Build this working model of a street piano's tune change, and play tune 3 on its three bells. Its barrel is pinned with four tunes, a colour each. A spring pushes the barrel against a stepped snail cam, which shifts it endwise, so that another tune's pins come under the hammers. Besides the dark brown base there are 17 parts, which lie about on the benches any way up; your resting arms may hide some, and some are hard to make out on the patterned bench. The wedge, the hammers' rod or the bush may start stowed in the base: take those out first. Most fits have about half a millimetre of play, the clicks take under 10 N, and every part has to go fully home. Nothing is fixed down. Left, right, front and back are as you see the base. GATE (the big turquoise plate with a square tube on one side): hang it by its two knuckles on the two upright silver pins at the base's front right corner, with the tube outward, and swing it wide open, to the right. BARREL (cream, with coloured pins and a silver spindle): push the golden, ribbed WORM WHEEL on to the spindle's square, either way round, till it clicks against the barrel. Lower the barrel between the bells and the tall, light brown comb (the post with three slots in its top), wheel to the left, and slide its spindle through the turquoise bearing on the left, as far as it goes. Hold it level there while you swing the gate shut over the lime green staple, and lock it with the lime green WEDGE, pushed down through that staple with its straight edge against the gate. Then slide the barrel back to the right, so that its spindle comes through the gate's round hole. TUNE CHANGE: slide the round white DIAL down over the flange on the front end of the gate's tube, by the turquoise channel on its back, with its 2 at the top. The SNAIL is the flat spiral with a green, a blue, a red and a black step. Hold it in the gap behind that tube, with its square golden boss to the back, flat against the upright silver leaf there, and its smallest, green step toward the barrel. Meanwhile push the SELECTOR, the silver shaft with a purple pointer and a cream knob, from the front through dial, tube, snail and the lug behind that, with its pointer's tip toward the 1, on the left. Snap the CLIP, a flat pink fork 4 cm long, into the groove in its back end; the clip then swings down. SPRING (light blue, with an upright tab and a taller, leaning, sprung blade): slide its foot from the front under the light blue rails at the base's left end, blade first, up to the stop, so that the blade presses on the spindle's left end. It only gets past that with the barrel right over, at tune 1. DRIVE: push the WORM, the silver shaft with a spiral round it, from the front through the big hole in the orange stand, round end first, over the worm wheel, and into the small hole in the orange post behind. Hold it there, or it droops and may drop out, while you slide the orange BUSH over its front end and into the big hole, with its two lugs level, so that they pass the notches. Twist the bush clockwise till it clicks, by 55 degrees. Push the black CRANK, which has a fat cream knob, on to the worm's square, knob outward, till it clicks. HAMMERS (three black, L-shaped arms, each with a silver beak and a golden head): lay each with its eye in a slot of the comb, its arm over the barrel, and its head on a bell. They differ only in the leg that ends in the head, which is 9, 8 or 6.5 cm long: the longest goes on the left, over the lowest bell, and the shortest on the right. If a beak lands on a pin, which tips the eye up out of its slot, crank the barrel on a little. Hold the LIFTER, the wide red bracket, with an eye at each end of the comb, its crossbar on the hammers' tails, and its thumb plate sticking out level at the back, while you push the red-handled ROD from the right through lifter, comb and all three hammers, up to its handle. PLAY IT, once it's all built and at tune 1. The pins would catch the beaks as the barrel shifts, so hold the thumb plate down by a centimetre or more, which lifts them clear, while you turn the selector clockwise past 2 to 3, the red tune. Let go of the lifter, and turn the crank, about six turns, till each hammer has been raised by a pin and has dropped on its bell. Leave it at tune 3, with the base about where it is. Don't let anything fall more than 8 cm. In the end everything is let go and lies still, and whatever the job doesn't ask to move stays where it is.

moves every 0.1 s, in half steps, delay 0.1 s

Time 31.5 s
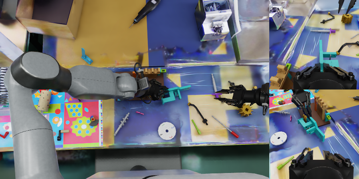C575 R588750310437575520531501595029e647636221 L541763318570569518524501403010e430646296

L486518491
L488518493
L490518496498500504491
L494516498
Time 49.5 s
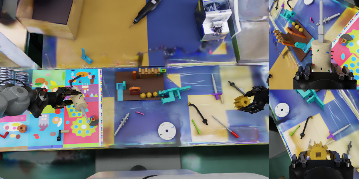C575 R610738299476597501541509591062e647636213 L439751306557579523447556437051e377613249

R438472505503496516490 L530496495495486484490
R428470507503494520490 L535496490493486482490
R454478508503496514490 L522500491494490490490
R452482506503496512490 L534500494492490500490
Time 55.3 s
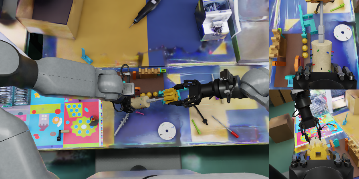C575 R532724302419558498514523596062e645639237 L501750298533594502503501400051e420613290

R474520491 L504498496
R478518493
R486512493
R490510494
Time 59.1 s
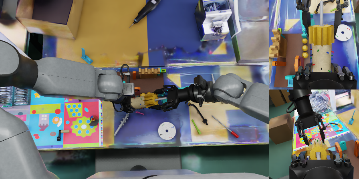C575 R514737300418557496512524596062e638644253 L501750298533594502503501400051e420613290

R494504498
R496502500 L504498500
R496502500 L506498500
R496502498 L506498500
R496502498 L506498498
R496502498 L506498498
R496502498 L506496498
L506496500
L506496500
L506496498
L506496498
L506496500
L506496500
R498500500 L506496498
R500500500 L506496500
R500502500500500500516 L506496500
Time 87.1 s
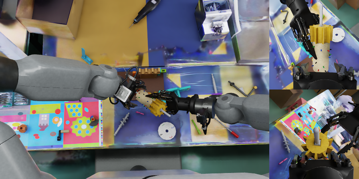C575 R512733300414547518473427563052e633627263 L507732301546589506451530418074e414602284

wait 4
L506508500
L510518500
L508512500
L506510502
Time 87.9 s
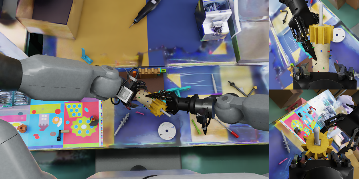C575 R512733300414547518473427563052e633627263 L509734301546589505451530418074e416603285

L508510502
L508512500
L506506502
L504504502
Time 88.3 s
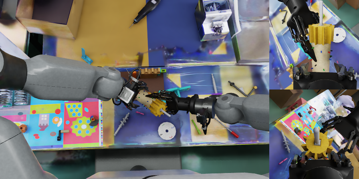C575 R512733300414547518473427563052e633627263 L510736301546589505451530418074e417605287

L506506502502498498500
L506508502
L504508498
L504506500
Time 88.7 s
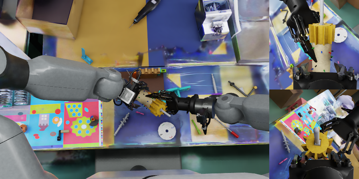C575 R512733300414547518473427563052e633627263 L511738302547588506452531418074e417607287

L504504502500500500460
L502500502500500500460
L502498500500500500460
L502498500500500500460
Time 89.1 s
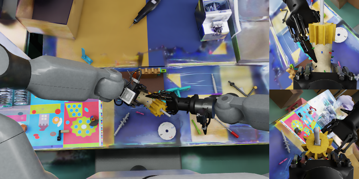C575 R512733300414547518473427563052e633627263 L511739302546588506452531418050e418607288

L502498500500500500460
L502498500500500500460
L502498500
hold
L500500500
L500500500
R500502500502500500526
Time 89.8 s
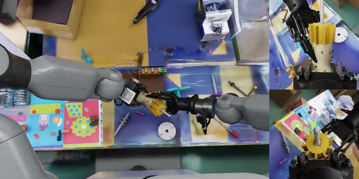C575 R512733300414547518473427563052e633627263 L511738302546588506452531418050e418607288

R500500500502500500526
R500500500500500500523
R500500500500500500507
hold
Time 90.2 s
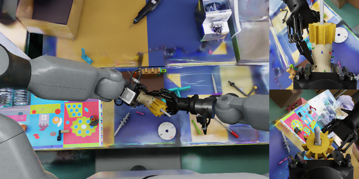C575 R512733300414547518473427562076e633627263 L511738302546588506452531418050e418607288

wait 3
R512500507
R526500511
R543498514
R547496512
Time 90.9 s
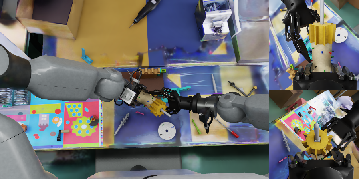C575 R515732301413547518473426562077e634627261 L511738302546588506452531418050e418607288

R541494512
R534494510
R530494507
R526494505
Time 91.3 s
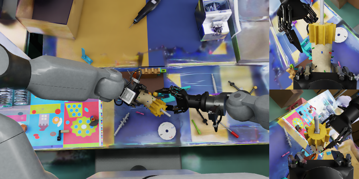C575 R522731302413547518473427562077e637626255 L511738302546588506452531418050e418607288

R520496503
R516498503
R514498503
R514498503
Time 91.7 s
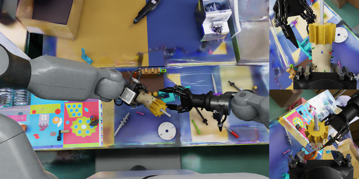C575 R525730302414547518473426562077e639625252 L511738302546588506452531418050e418607288

R512498503
R512500503
R510500500
R508500500
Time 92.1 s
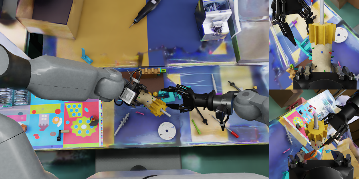C575 R527729303414547519474426562077e640625250 L511738302546588506452531418050e418607288

hold
hold
hold
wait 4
R512516507488510495460 L506498504508514498490
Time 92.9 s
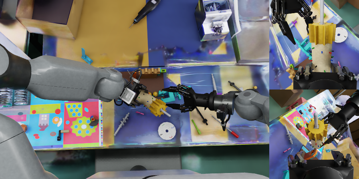C575 R528729303414547519473426562077e640625249 L511738302546588506452531418050e418607288

R525530515478518489460 L510498510516526497490
R529534515475520487460 L509500514518530495490
R525530517476522489460 L507500516518530495490
R525532515476522489464 L505500516520530497490
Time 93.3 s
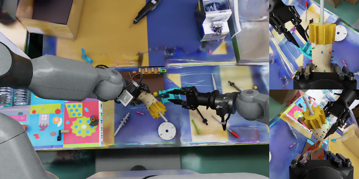C575 R534736306420556522478439576028e640623249 L513738303551586507439541433050e420606288

R525534513474520489479 L507498516520530497490
R527532515474520489500 L509498516518530497490
R529534519477520487500 L507498518518530497490
R529534517477520487500 L507498520518530497490
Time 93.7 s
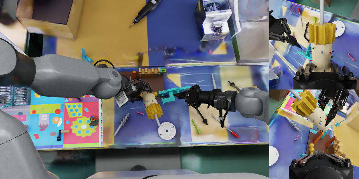C575 R540743309429567523488456589000e638621253 L515738306555583506427551455050e422605289

R527534517477520487500 L507498520518530499490
R527534519477522487500 L509496520520530499490e502504502
R525534517474520489500 L509496518520532499490e498506502
R525534515474520489500 L511496517516530499490
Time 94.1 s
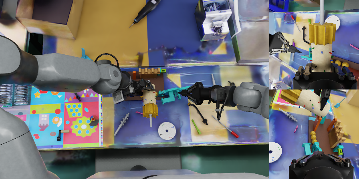C575 R547750313440577521501474597000e635619258 L516738309557582504420557482050e424605290

R527536519477520487500 L511496517516528501490
R525536517477520487500 L509496518518530501490
R525538517477520487500 L509494518520530501490e502504502
R519548515480516489500 L507496522520530503490e498508502
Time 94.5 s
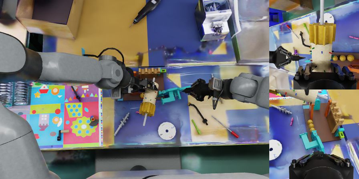C575 R554758316450585515515492598000e630619265 L518737311558582501419557508050e426604290

R515558513482512491500 L513496517518530501490
R508562502490506496500 L515494519518530503490
R500562500 L511496517518530505490
R498540492 L509494520520528503490e502506502
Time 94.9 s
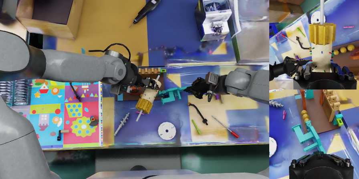C575 R557769319455588511523499597000e625623272 L520737314556583498422553534050e428605291

R496514494 L507496520520528505490e494512502
R494500502 L513496517518528505490
R494500502 L515494519520528505490
R496500502 L513496519522528505490
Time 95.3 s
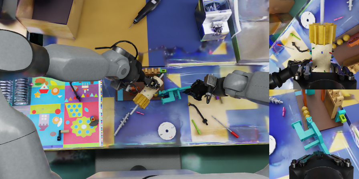C575 R557772318455589511523500597000e624625274 L522736317552585498431544558050e429605292

L513496521522528507490e504508504
L511498519522528509490e498514506
L517496519522528507490
L515500517522526507490
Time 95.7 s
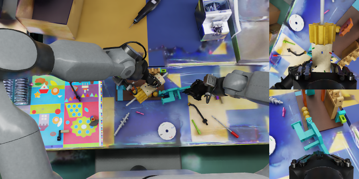C575 R557772318455589511523500597000e624625274 L524736320547588501444529577050e432606293

L513500517522526507490e508508504
L509502518524526509490e500516506
L515504517522524509490
L517506515524524509490
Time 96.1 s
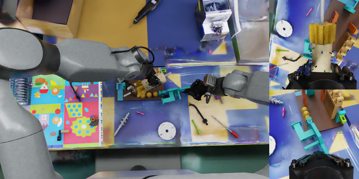C575 R557772318455589511523500597000e624625274 L526737323541591507459512591050e434607294

L513508517526524509490e512516507
L509508516526524511490e502524508
L516512511524522509490
L518512511526522509490
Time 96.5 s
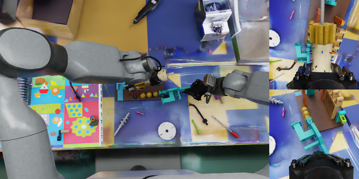C575 R557772318455589511523500597000e624625274 L528739327536592517476491597050e437609295

L514516511526524511490e512526509
L510514506520518509490e494538510
L512512505514510505490
L512516505512510505490
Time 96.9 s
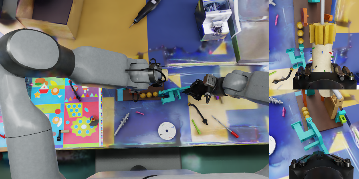C575 R557772318455589511523500597000e624625274 L530741330533590528491474596050e440614297

L508524504510510504490e496540508
L504520504506506502490e482544507
L504514502
L506510504
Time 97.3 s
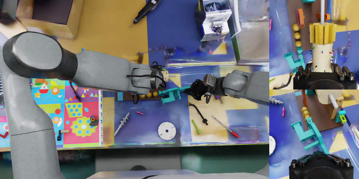C575 R557772318455589511523500597000e624625274 L530745330531590531498468595050e439619298

L504512504
L504512504e488530501
L504510502e484532501
L504508502
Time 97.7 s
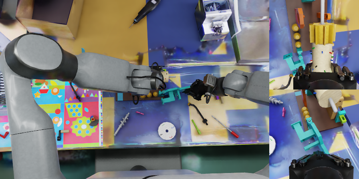C575 R557772318455589511523500597000e624625274 L530748330532590531498468595050e439623298

L504506502
L504506504
L504504504
L504502502e496512500
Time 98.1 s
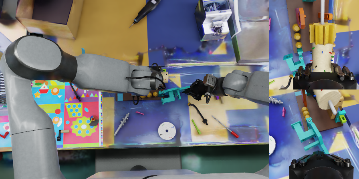C575 R557772318455589511523500597000e624625274 L531749330532590531498468595050e438626298

Le494510500
L504498502
L504496502
L502498504
